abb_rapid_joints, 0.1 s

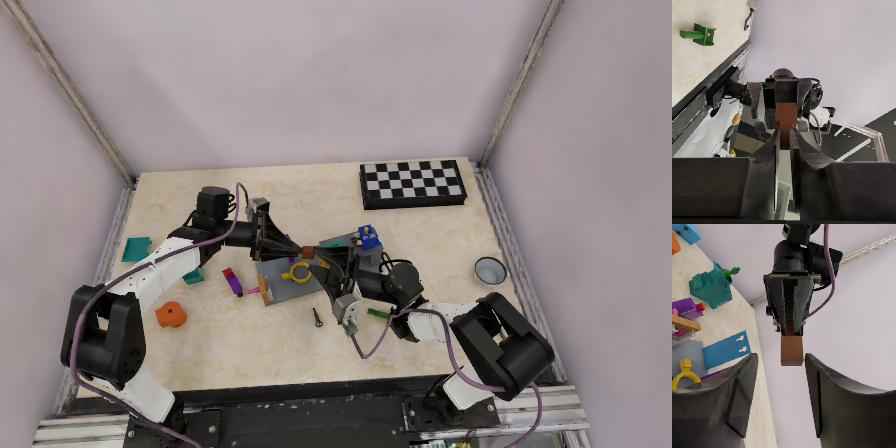R joints 31 85 24 73 -45 -61, 281 -24 237, 24 96 15, 34 -22 91, 50. L joints -18 98 69 -8 67 -72, 310 24 251, -1 -97 -24, 31 -23 92, 12. Camera -131 -43 983, 56 -3 -83, -6 -100 0
T_ROB_R: MoveAbsJ [31.0,85.1,23.9,72.8,-44.7,-60.6], vmax, fine, tool0;
T_ROB_R: g_MoveTo 49.7;
T_ROB_L: MoveAbsJ [-18.4,97.9,68.9,-8.3,67.0,-72.3], vmax, fine, tool0;
T_ROB_L: g_MoveTo 11.8;

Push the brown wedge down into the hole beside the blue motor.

T_ROB_R: MoveAbsJ [32.2,85.8,27.1,70.4,-42.3,-62.0], vmax, fine, tool0;
T_ROB_R: g_MoveTo 50.1;
T_ROB_L: g_MoveTo 0.0;
